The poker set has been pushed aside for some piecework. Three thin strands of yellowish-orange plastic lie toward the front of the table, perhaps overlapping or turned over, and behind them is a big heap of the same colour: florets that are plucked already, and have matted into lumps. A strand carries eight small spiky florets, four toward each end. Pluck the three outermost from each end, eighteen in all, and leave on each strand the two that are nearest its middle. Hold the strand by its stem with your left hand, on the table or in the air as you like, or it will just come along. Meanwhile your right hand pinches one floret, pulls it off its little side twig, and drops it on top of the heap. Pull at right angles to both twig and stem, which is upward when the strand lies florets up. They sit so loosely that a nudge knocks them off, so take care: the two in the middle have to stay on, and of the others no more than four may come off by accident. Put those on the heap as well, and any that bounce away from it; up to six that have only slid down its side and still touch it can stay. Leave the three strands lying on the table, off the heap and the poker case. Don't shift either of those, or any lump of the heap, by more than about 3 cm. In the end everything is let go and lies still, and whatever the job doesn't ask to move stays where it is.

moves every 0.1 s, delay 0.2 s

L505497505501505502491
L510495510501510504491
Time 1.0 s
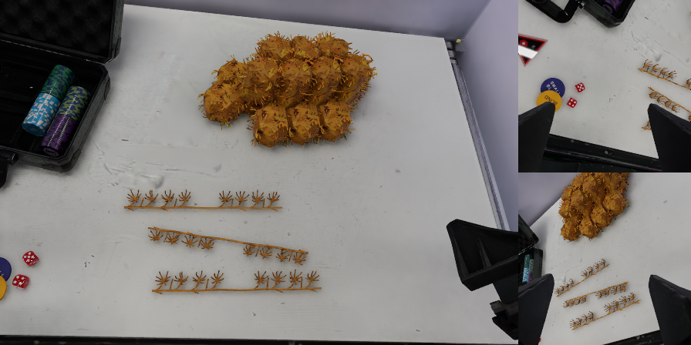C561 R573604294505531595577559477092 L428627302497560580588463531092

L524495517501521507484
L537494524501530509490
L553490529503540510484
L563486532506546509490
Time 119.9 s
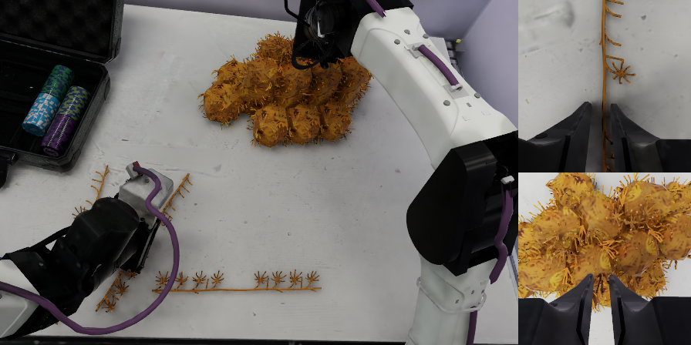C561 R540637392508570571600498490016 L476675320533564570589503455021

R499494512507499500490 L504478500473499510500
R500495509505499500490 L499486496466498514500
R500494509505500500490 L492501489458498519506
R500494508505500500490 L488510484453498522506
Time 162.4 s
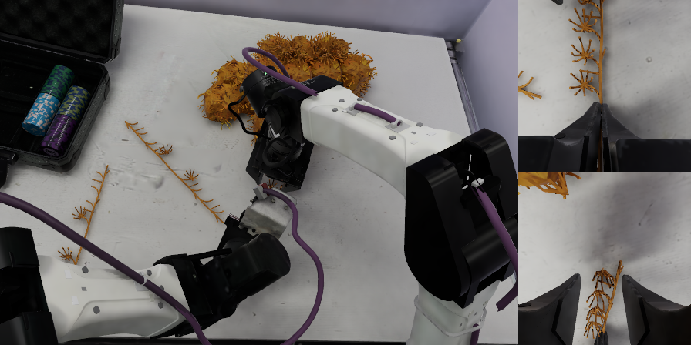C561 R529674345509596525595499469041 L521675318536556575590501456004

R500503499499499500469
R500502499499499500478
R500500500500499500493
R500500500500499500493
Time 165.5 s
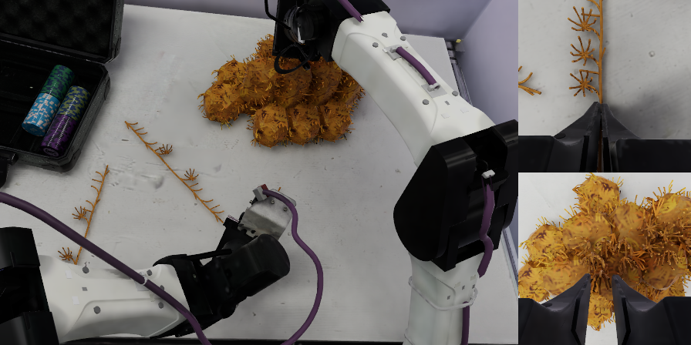C561 R532640393503569572600498498052 L520676317536557574589502455004

R511450484508504502500 L501497501
R515451468505506503500 L500498501
R511473449495509504500
R503499437486512506500
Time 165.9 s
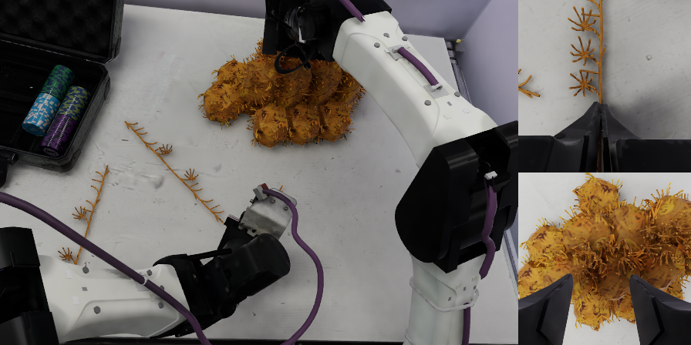C561 R533637390503569572600498498055 L521676318536556574590501455004

R493523431478514507500
R485541423472515507500
R480544420471515508500
R479540421472515509500
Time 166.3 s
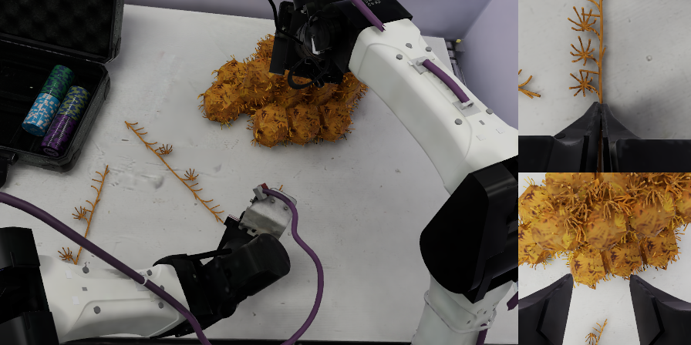C561 R534642373506581558599500489055 L521676318536556574590501456004

R481540427474514509500
R483541433476513508500
R488539450481512506500
R490536465486510505500
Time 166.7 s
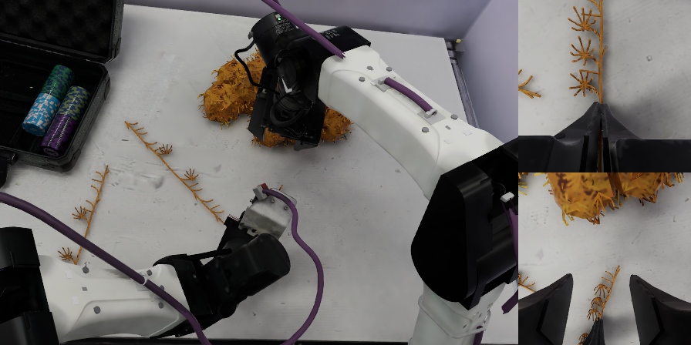C561 R529660350507595530598499478055 L521676318536556574590501456004

R492528479492507503500
R492527485496505502500
R492521489498503501500
R492515492
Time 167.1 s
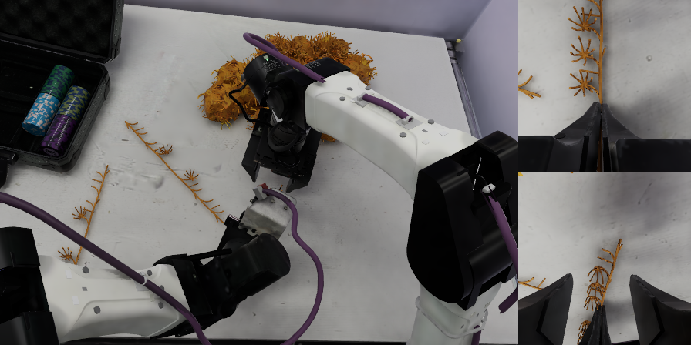C561 R528670341507598516596498471055 L521676318536556574590501456004

R493506497
R494502499
R495499500
R495498500
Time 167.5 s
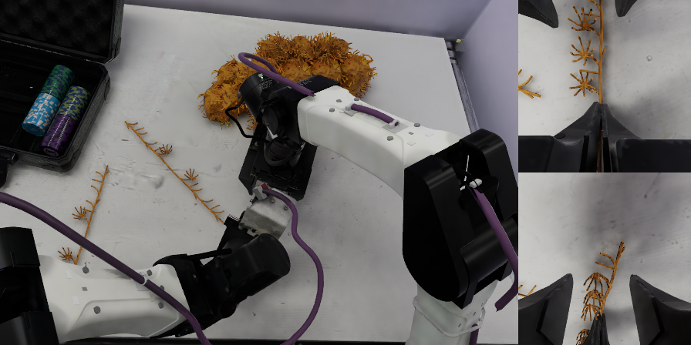C561 R527675339507599515596498471055 L521676318536556574590501456004

R496498499
R496498498
R497498498
R498498499
